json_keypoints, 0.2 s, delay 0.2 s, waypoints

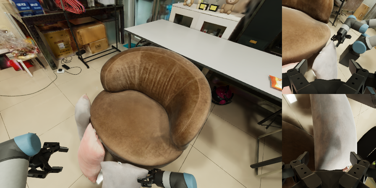R 275 -18 356, 16 73 -66, -51 64 58, 85. L 304 359 603, 6 -88 -48, -89 -26 36, 85. Camera 182 62 1195, 67 -6 -74, 0 -100 8
{"right": {"points": [255.3, -105.9, 435.8, 302.0, -51.7, 326.1, 248.2, 15.2, 386.5]}, "left": {"points": [296.7, 464.5, 661.0, 257.2, 345.7, 622.5, 351.0, 373.2, 584.3]}}

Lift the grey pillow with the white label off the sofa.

{"right": {"points": [256.0, -97.9, 427.8, 303.2, -43.5, 318.5, 250.0, 23.5, 379.2]}, "left": {"points": [297.1, 486.2, 651.4, 252.8, 365.0, 629.1, 348.9, 382.4, 590.6]}}
